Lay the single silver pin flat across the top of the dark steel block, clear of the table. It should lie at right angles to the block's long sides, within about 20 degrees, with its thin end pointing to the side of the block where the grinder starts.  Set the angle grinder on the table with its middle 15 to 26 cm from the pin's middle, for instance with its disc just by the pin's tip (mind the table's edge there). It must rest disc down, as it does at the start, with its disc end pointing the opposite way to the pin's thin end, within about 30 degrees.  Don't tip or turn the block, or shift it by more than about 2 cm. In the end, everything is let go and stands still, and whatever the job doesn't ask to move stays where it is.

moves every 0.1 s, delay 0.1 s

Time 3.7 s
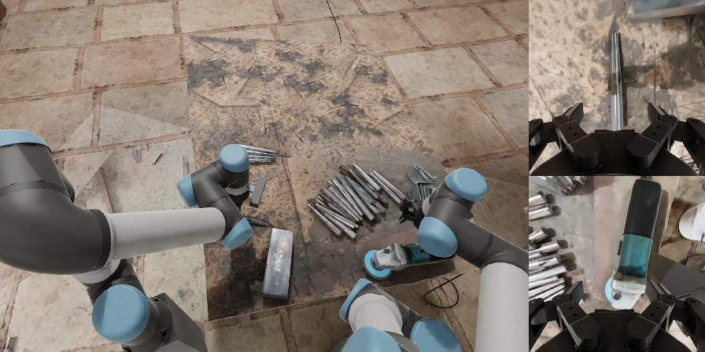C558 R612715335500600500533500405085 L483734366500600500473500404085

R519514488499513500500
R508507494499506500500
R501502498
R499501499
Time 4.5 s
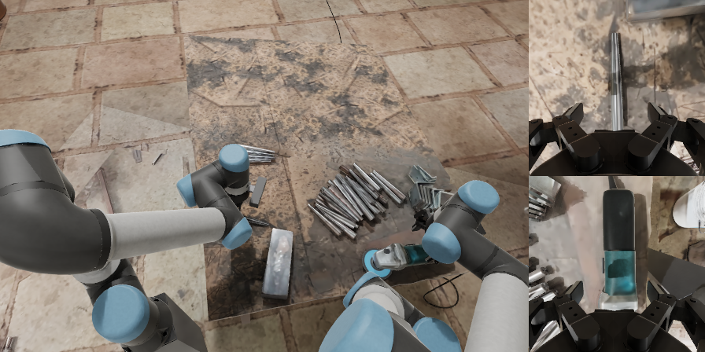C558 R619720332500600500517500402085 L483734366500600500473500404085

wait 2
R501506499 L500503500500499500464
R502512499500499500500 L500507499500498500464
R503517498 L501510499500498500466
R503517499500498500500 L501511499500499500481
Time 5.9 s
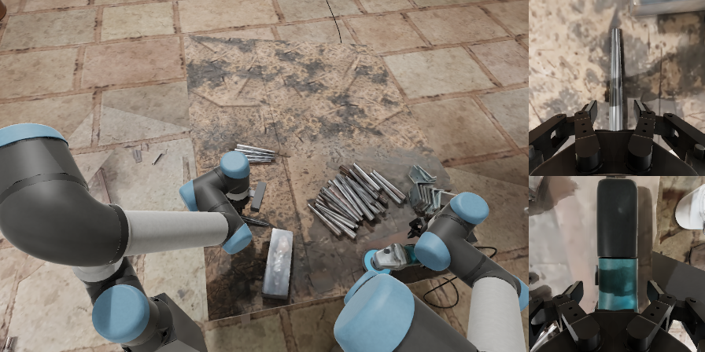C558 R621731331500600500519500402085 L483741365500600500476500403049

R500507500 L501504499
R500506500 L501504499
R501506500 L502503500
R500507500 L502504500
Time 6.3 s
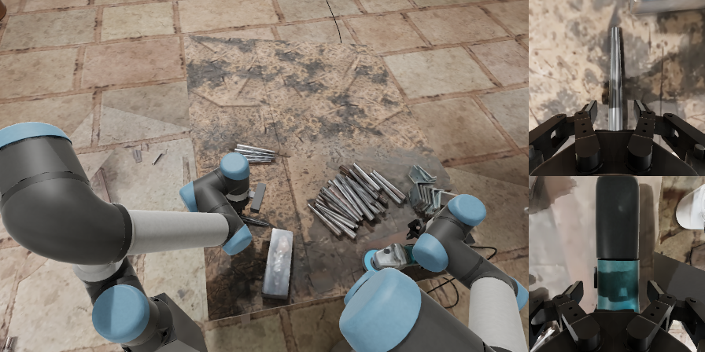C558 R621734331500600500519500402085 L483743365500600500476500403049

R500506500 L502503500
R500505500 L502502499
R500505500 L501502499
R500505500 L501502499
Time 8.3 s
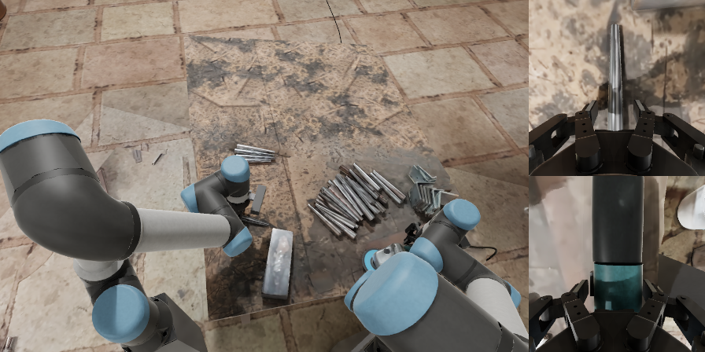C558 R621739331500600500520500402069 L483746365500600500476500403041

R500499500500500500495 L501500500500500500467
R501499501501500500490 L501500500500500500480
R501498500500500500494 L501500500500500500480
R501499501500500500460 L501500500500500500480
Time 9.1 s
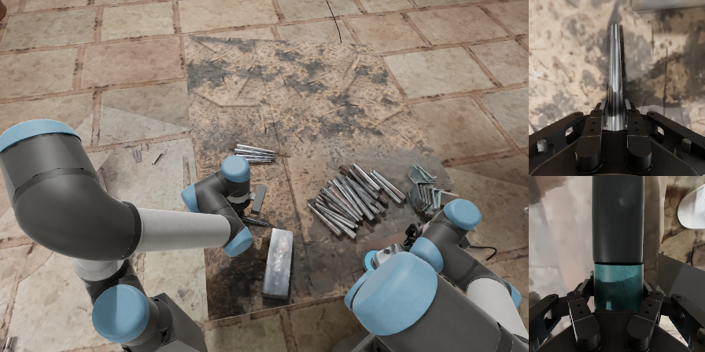C558 R620739330500600500520500402062 L483746365500600500476500403020

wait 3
R500495501 L500494500
R500491501 L500488500
R497489500 L500483500
R494490500 L501482500
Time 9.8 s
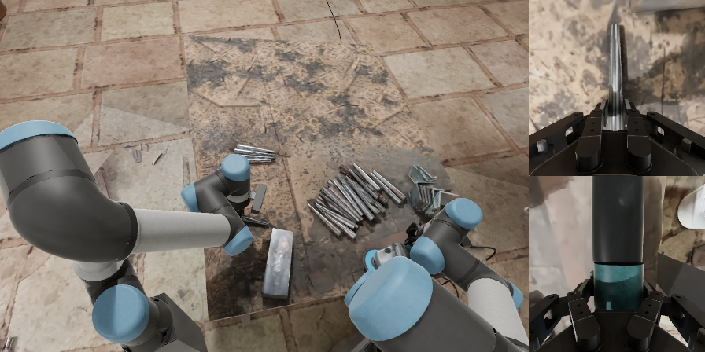C558 R620737331500600500520500402062 L483744365499600499476499403020

R492492500 L501482500
R491493500 L502482500
R490494500500502500490 L502481499
R489494500 L503480498
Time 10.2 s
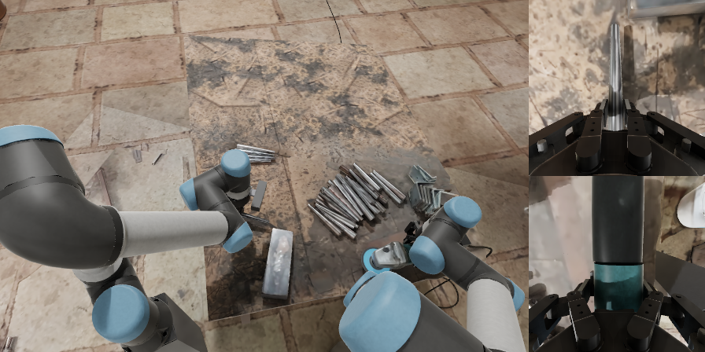C558 R618735330500600500519500402062 L483739365499600499476499403020

R490495500500503500490 L503482498
R489495499 L505485495
R488496499500503500490 L507488492
R486496499500503500490 L509488489
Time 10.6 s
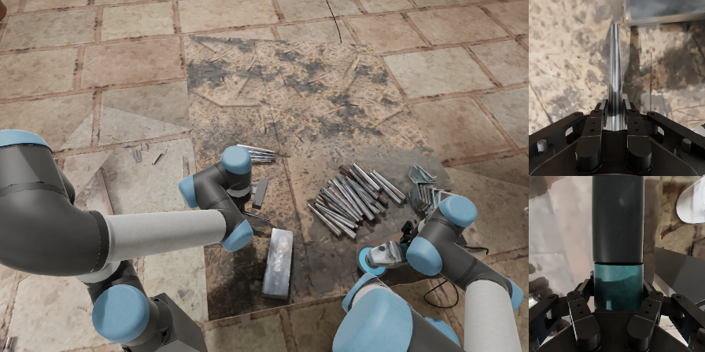C558 R614733330500600500516500401062 L484734363499600499476499403020

R487497500500503500490 L509489490
R487498499500503500490 L509492489
R487499499 L509495488
R486499498500503500490 L510496486
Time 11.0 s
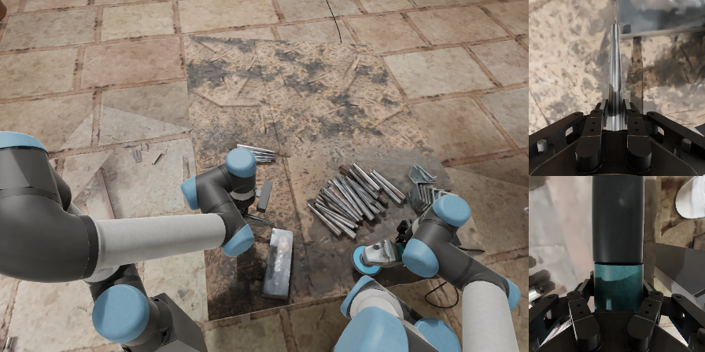C558 R609732329500600500513500401062 L488731359499600499476499403020

R486500498 L509497487
R486500498500503500490 L509497487501499499490
R486501498500503500490 L508498487
R485501498500504500490 L508498486
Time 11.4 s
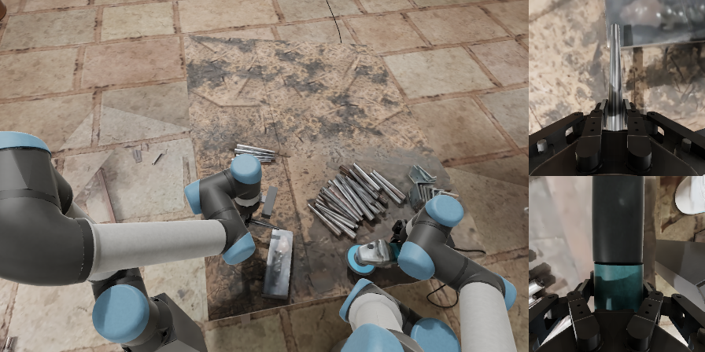C558 R605731329500600500510500400062 L491731355500600500477500403020

R485502497 L508499487500499500490
R485502497499503500490 L508499487500498500490
R485502497 L508498487
R485501497499503501490 L508498486
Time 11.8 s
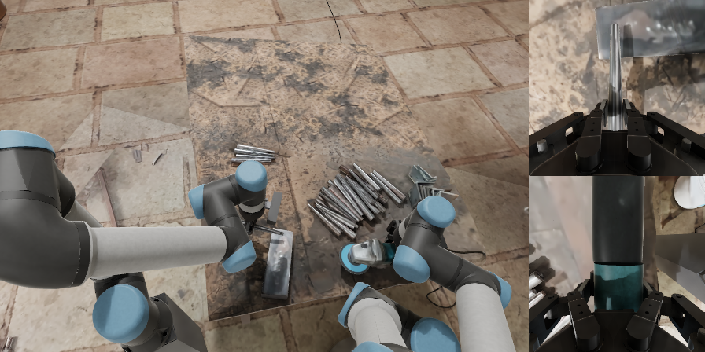C558 R600731329501600500506500400062 L494731350499600500478500402020

R486501497500502501490 L508498486500499499490
R486501497500503500490 L508499486
R486501498500503500490 L508499487500498499490
R485501498499503500490 L508498486
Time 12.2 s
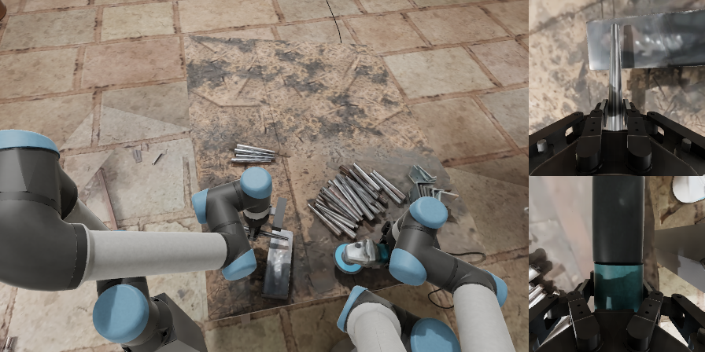C558 R595731328500600500502500400062 L498731345500600500480500402020

R486501498499503500490 L508498487500498500490
R486501498500503500490 L508498486
R487500499 L508499487500498500490
R487500499500503500490 L509499486
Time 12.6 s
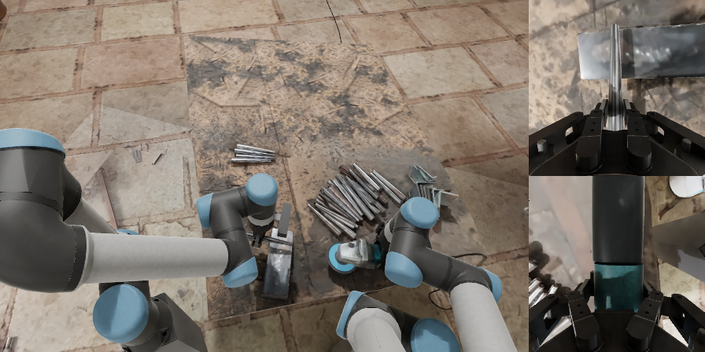C558 R591732327500600500499500400062 L501731340499600500481500402020

R486501499 L509499487501498499490
R487500499500503500490 L509499487
R487500499500503500490 L508499487
R487500499500503500490 L508498486500499500490
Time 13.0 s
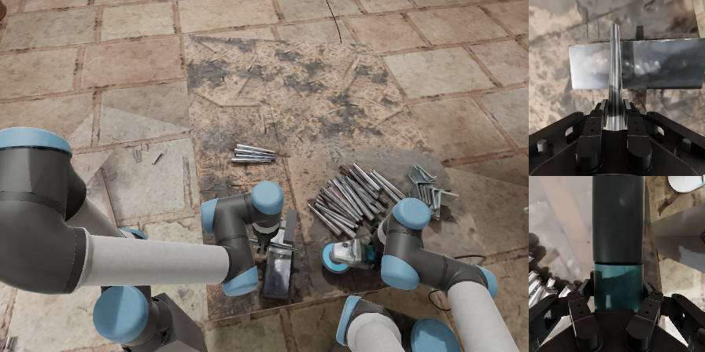C558 R586732327500600500495500400062 L504731336500600500483500401020

R486500499500503500490 L508498487
R487500499 L509498487500498499490
R487500499500503500490 L509499487
R486500500 L509499486500498499490
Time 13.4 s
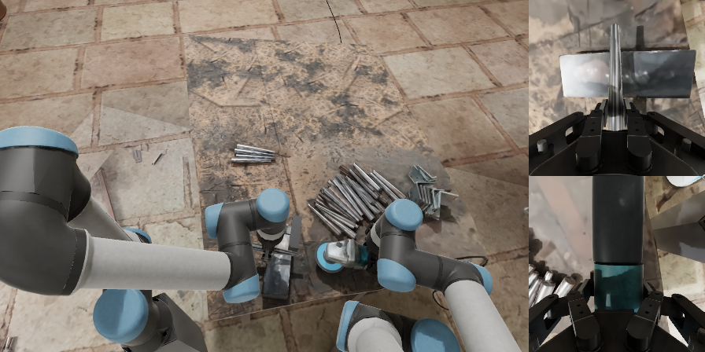C558 R581732326500600500492500400062 L508731331500600500485500401020

R486500500500503500490 L508499487
R488501500 L508499487
R490502500 L509499488500499500490
R490502500500501500490 L509499488
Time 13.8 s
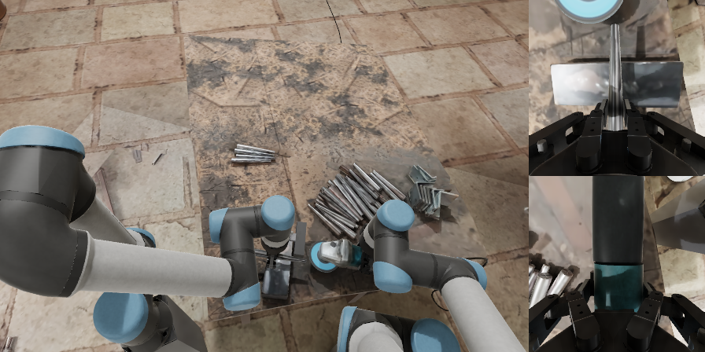C558 R577732326500600500489500401062 L511731326500600500486500401020

R491503499 L508499490
R492502499 L506499491
R495503500 L506500493
R496505500 L506501493
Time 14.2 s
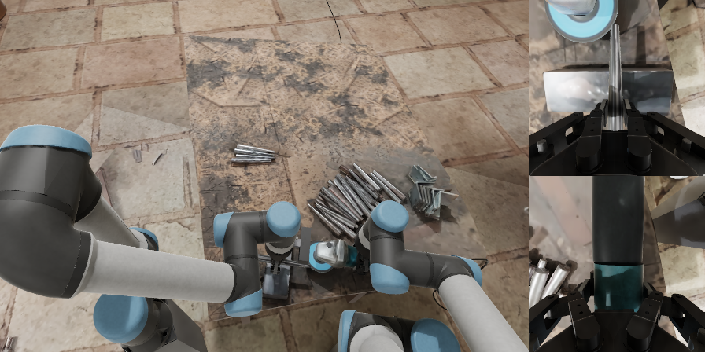C558 R574733326500600500488500401062 L513731322500600500487500401020

R497505500 L506501494
R497506499 L505501494
R497505498 L505500495
R497506498 L505500495
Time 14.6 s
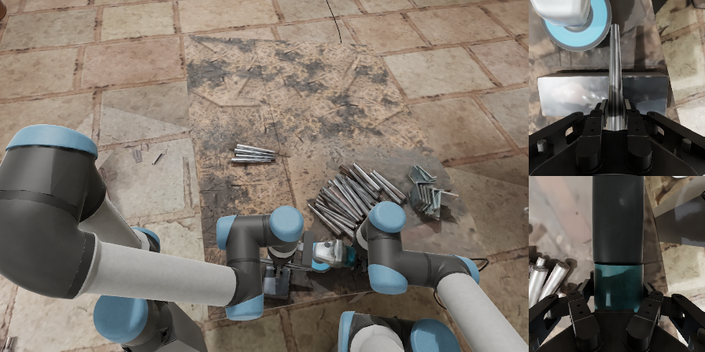C558 R573734326500600500488500401062 L515731320499600500487500401020

R497504498 L504500496
R498505498 L503501497
R499505498 L502502498
R500505498 L502503499
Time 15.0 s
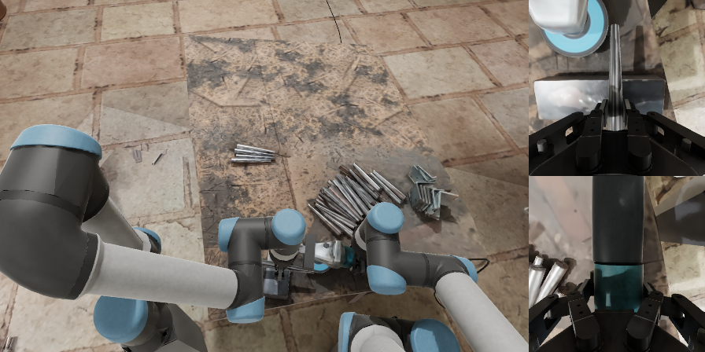C558 R572735326500600500488500401062 L516732319500600500487500401020

R500504498 L501503499
R500504498 L500503499
R499504498 L500503499
R499504498 L500503499
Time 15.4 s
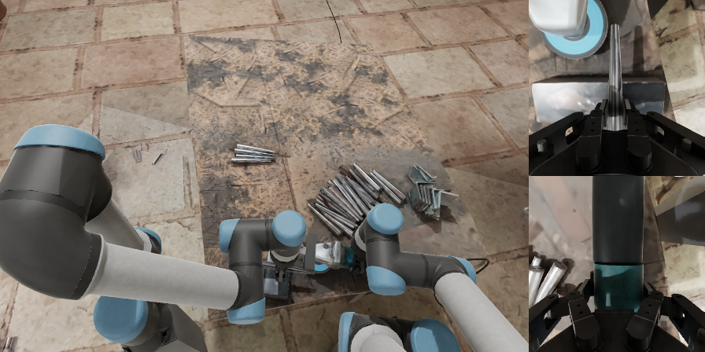C558 R572736326500600500488500401062 L516733318500600500487500401020

R499504498 L500503499
R500504498 L499503499
R500503498 L499502500
R500503498 L499502500
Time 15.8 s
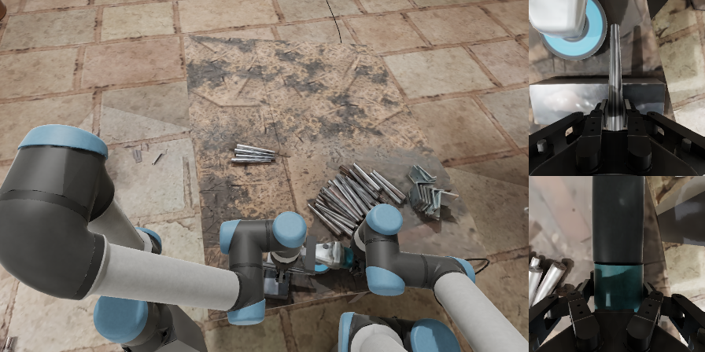C558 R572737326500600500488500401062 L517734318500600500487500401020

R499504498 L499502500
R499504498 L499503500
R499504499 L499503500
R500503499 L499503500
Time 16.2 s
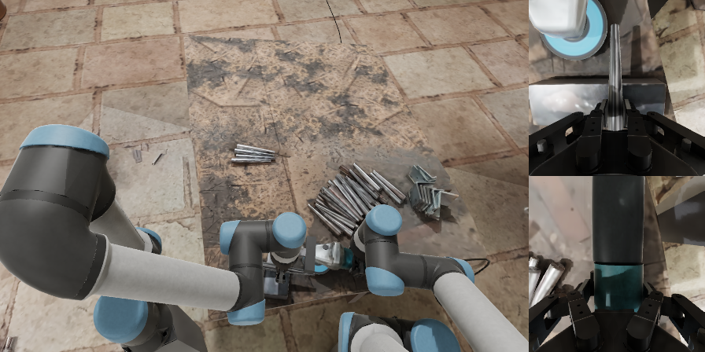C558 R572738326500600500488500401062 L517735318500600500487500401020

R500503499 L499503500
R500502499 L499502501
hold
hold
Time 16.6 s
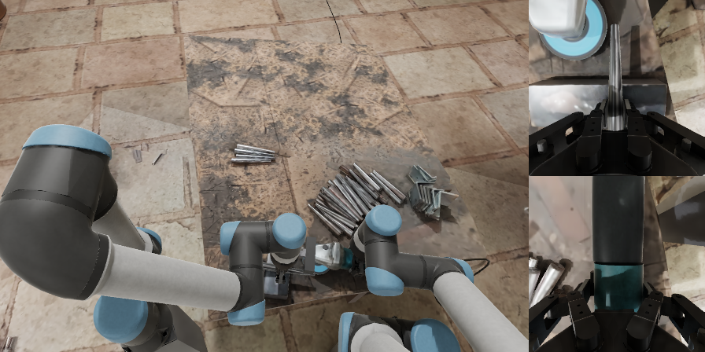C558 R572738326500600500488500401062 L517735318500600500487500401020

hold
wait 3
R500500499500501500522 L500500500500499500522
R500500500500501500522 L500500500500499500522
R500500500500500500522 L500500500500499500522
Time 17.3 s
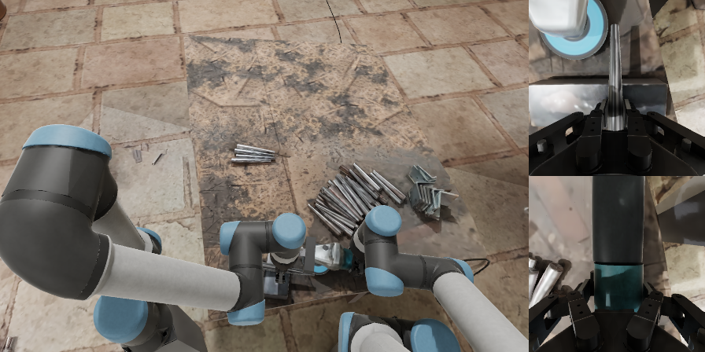C558 R572739325500600500488500401065 L516736318500600500487500401024

R500500500500500500516 L500500500500500500514
hold
hold
hold
